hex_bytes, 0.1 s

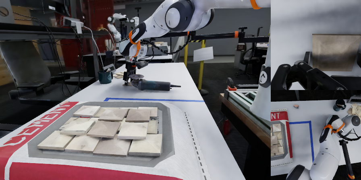R -65 306 1089, -17 98 8, -43 0 -90, 86. Camera 310, -2 31 95, 100 6 0

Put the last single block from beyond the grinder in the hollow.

7FE7F87FD80980D80F744
